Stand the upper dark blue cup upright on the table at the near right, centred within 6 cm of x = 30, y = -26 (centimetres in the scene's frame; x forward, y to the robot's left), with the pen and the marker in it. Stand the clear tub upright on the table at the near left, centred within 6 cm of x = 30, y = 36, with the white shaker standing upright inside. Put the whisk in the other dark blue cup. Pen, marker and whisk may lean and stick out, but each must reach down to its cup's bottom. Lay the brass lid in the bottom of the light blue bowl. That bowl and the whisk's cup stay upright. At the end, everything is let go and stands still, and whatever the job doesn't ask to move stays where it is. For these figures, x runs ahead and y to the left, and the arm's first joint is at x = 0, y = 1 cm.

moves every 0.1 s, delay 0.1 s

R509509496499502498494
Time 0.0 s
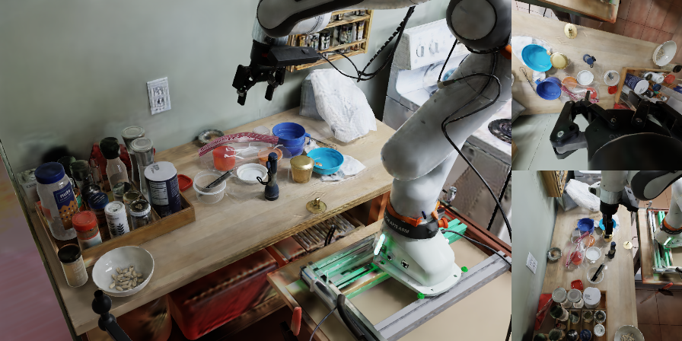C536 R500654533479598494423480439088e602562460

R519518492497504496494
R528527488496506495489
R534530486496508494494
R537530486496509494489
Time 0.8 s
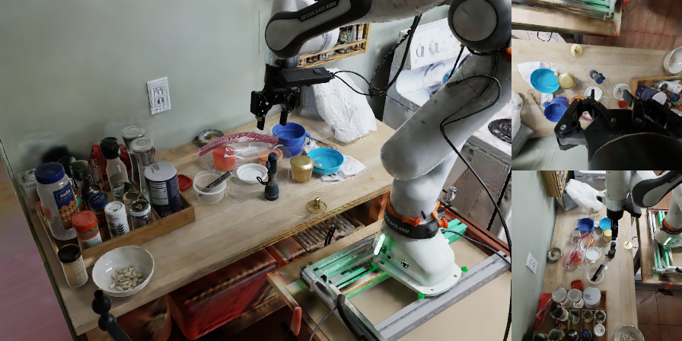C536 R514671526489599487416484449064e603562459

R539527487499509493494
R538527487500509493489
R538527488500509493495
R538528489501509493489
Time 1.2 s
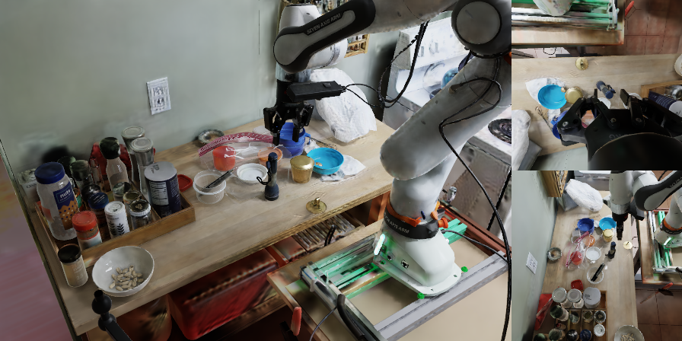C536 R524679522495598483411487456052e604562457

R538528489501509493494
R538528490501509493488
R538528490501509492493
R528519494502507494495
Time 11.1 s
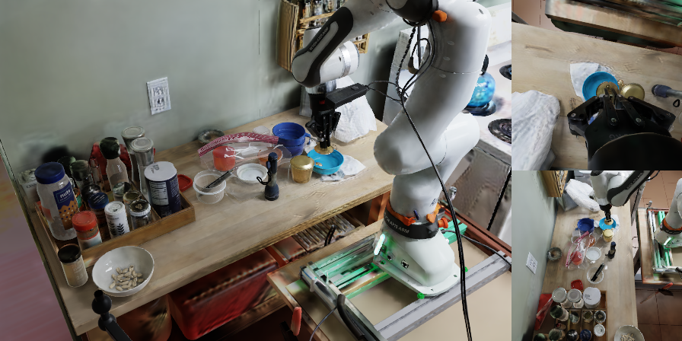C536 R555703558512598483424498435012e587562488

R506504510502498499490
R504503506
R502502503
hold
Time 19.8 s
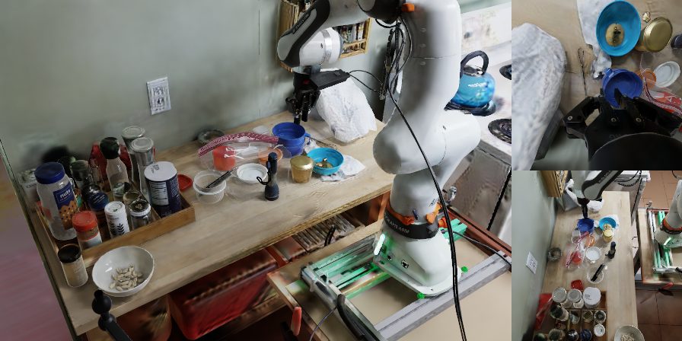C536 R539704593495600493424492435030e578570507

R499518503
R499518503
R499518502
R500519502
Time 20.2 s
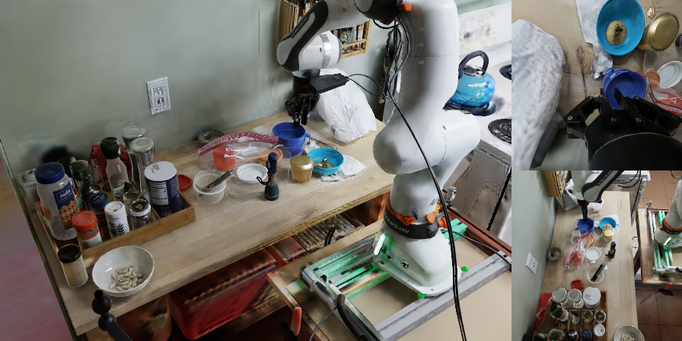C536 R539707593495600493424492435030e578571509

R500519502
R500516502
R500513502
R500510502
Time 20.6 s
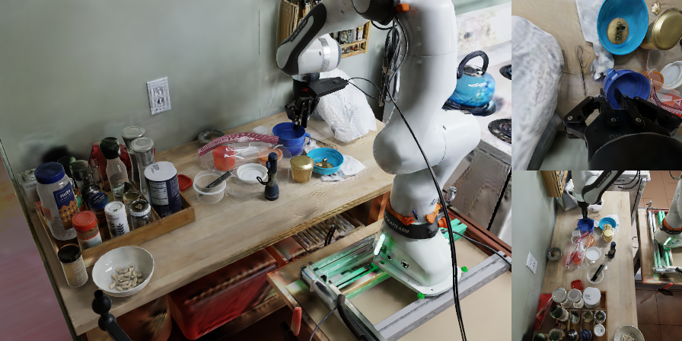C536 R539710593495600493424492435030e577572511

R500508502
R500507501
R500505500
R500503500
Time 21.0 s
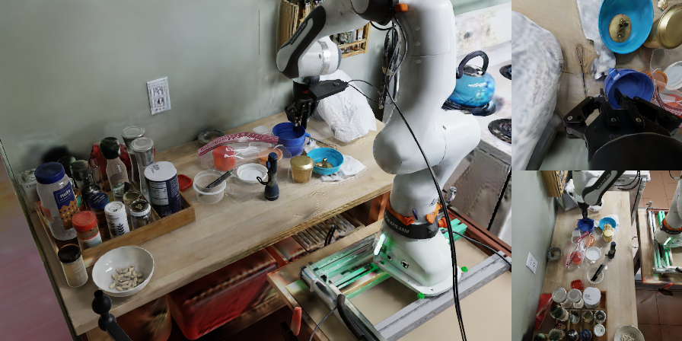C536 R539712594494600495425492435030e577572511

hold
hold
hold
hold
R500499500500500500470
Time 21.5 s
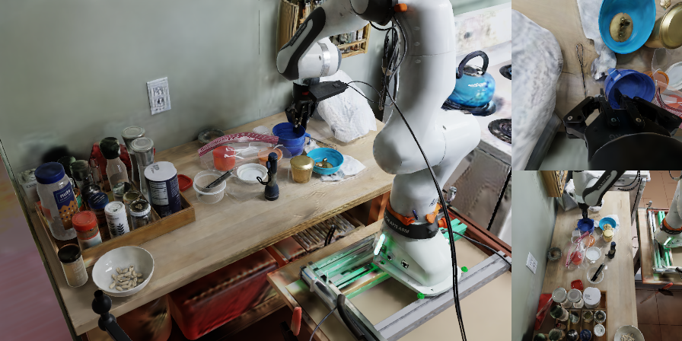C536 R539712594494600495425492435030e576573512

R500499500500500500470
R500499500500500500473
R500499500500500500483
R500499500500500500493
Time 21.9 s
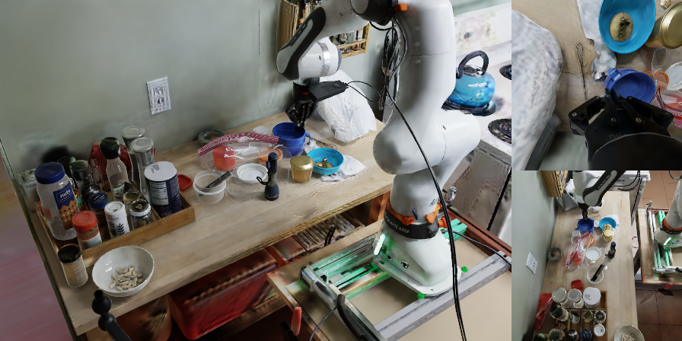C536 R538712594494600495425492435007e577573511

R501500500499500500493
R501500500499500500493
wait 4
R502483499
R502466499
R515456497
R528451495
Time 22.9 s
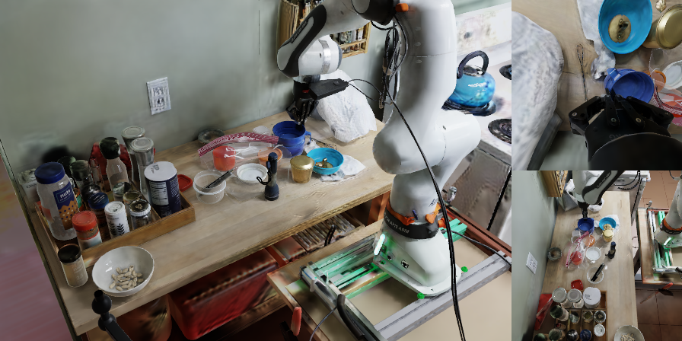C536 R539708594493600494425491435006e578571509

R541460492
R549472488
R552483484
R551488482
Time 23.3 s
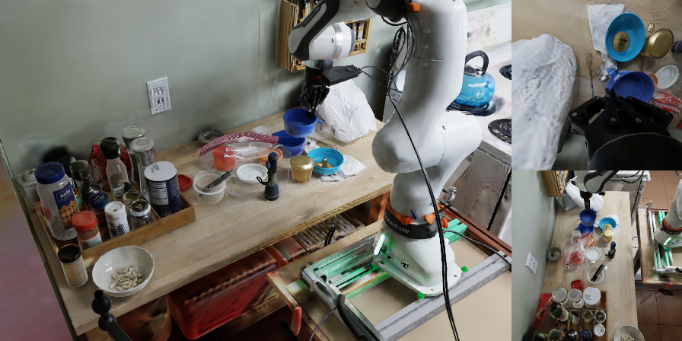C536 R551698594493600494424490435006e583567503

R550489482
R549489483
R549490484
R549491484
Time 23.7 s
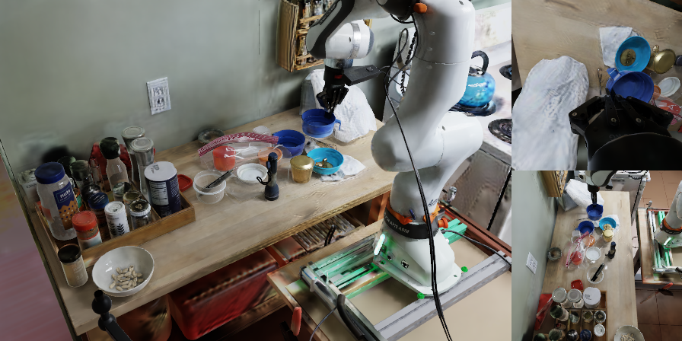C536 R565697591492599494424490436006e588565499

R550494484
R550496484501499498494
R549499484502499498494
R548501485502499498494
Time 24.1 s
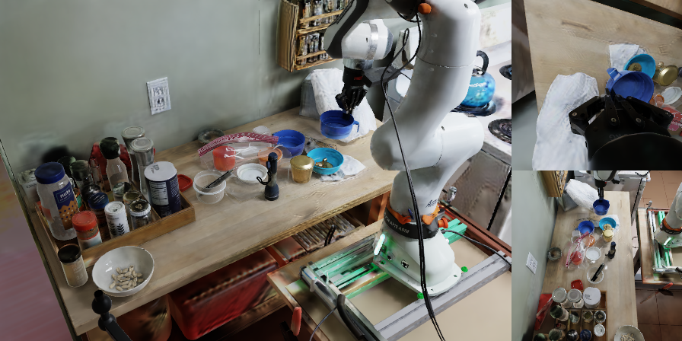C536 R579698588492599493424490436006e591564496

R547503487502498498494
R547506489503498498494
R546509490503499498494
R546511491503499498494
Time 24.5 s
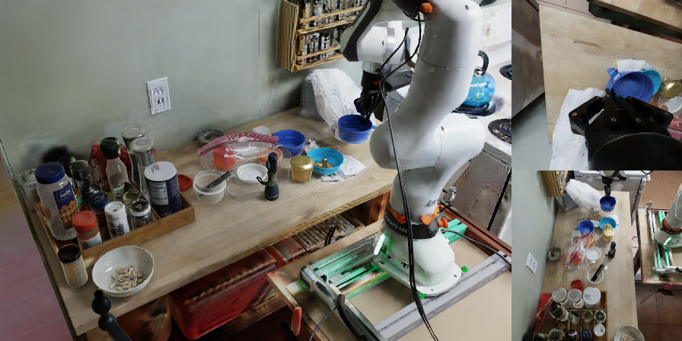C536 R593700584492599493424489436006e594563494

R545513491503499498494
R545515492503499498494
R545518493502499497494
R545520494502499498494
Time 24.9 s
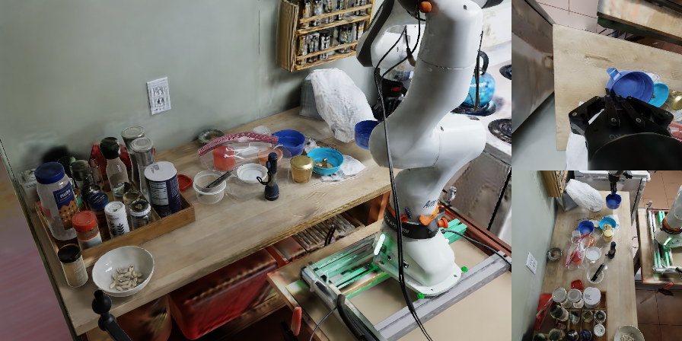C536 R606704581492599494424490435006e596564495

R542520496502499498494
R538519497
R530516499
R520517501
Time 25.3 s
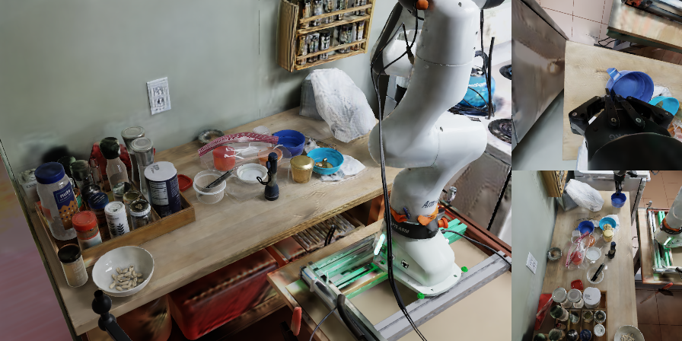C536 R618709578493600493425490435006e598565499

R512518502
R507518503
R506516504
R505514504
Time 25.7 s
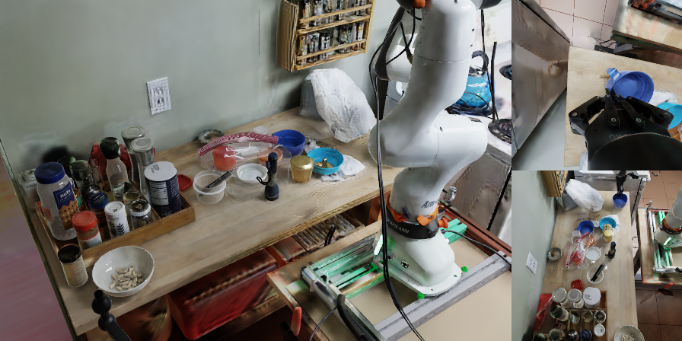C536 R620714578493600494425490435006e598566502

R505512504
R505510505
R504508505
R503507506
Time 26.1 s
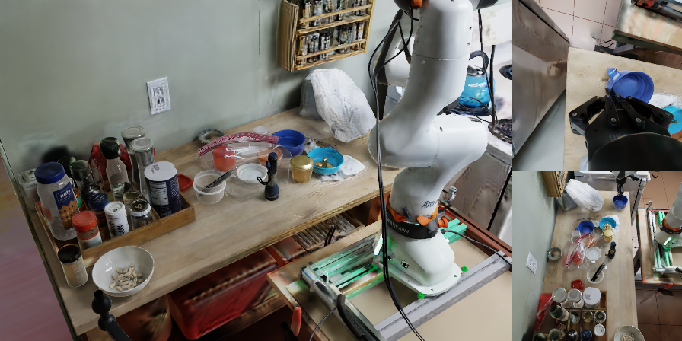C536 R621717577493600493425490435006e598567505

R502505506
R502505506
R501503507
R501502507
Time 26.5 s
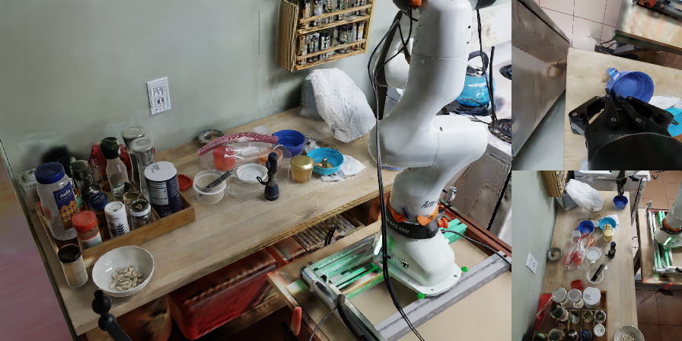C536 R621718577493600493425490435006e598568506

R501501507
R501501507
R501501507
R501501506
R501502504
R501502503
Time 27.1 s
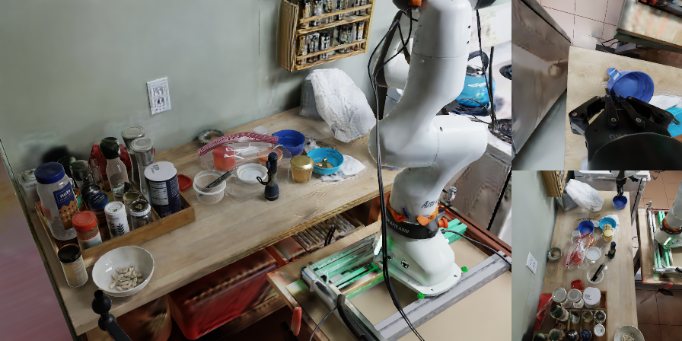C536 R621718578493600495425492435006e598568507

R501502502
R501502502
R501502501
R501502501
R501502501
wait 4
R501500501500500499514
R501499501500500499514
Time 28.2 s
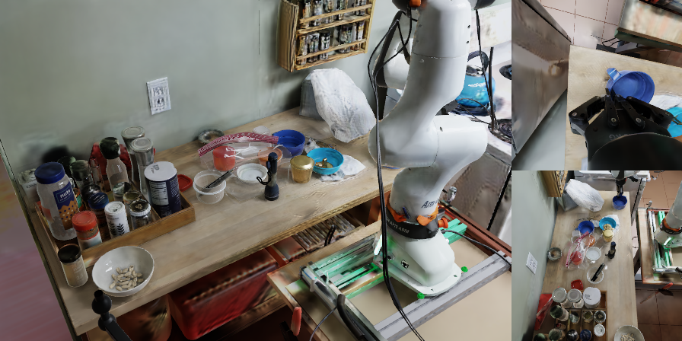C536 R621719579494600495425492435006e597568507

R499482501500500499514
R495464499499500500505
R477448504
R459436506498499500500
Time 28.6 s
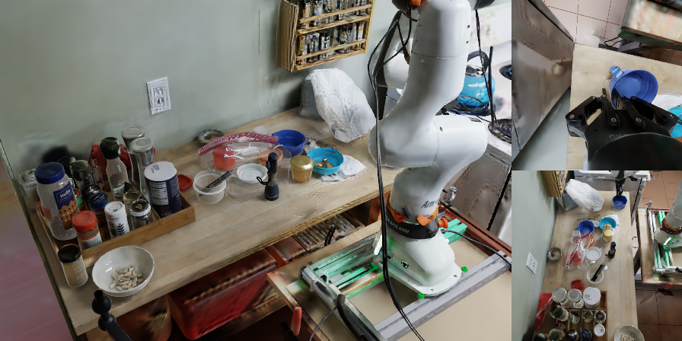C536 R622716582495600497425494434020e597567505

R442432507498499499500
R453448501
R452452499
R459460497497500498500
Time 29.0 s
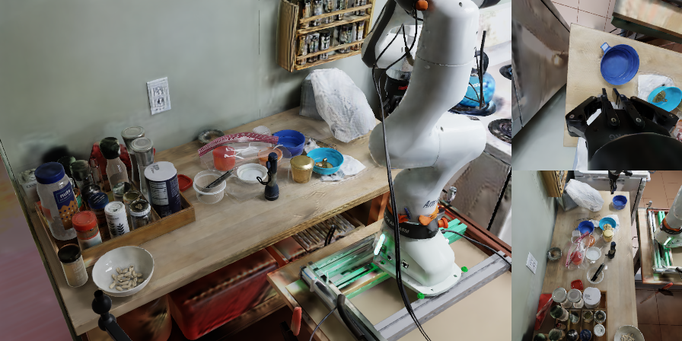C536 R606701588495600498426495432020e596564497

R460461498497500498500
R472469496497500498500
R473471496497500497500
R473473496497500497500
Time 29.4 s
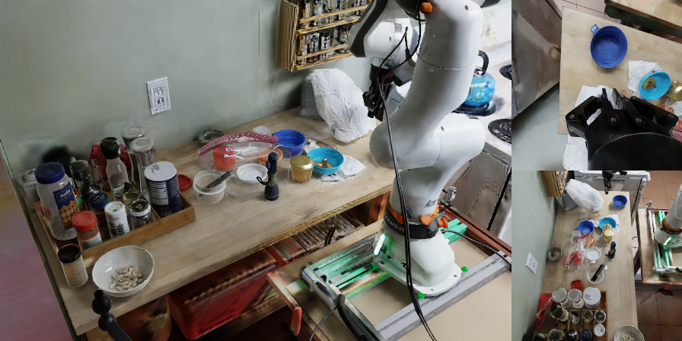C536 R595695592495600499427495431020e594563494

R467474498497500496500
R461474500497500496500
R459478501497500496500
R460482502497500495500
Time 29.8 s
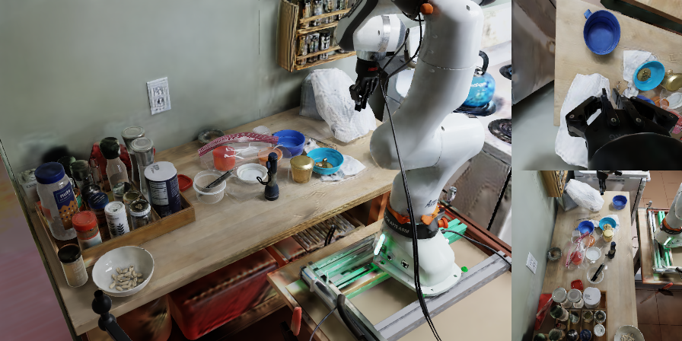C536 R582690595495600499428496430020e592563494

R462489504497500495500
R464495506497501494500
R465501507497501494500
R465505508497500494500
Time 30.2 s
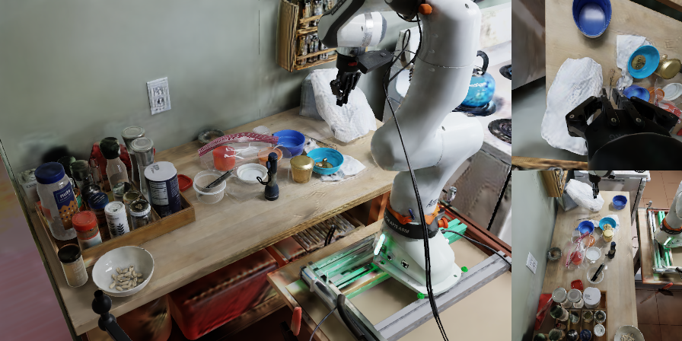C536 R568689599496600500429497429020e589564497

R465507509497500494500
R466507510498500494500
R479503507498501494500
R482502507498501494500
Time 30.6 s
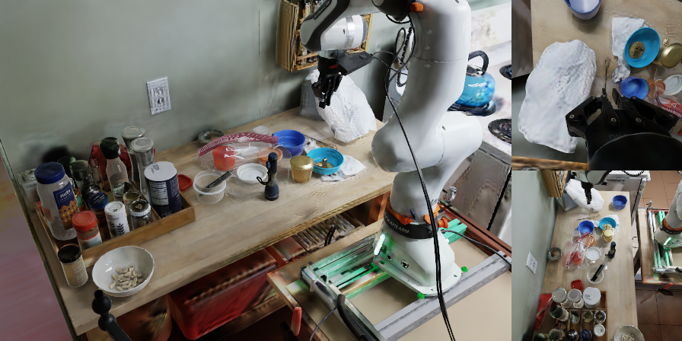C536 R556693602497600498430497428020e584567503

R485500506499501495500
R485499506499501495500
R489497503499501495500
R494499501499501495500
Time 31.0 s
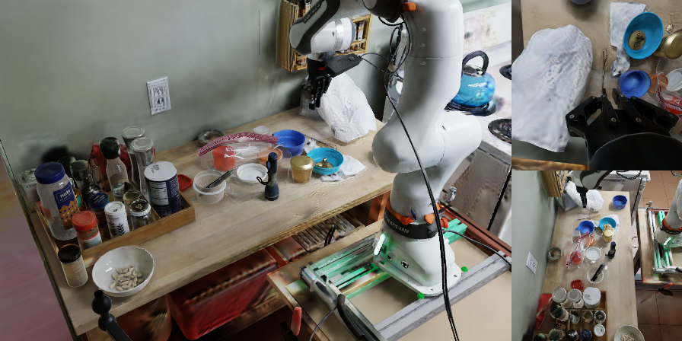C536 R549696605498600498431497428020e581570508

R499501500499501495500
R502502499499501495500
R503501499500502495500
R502501499500502495500
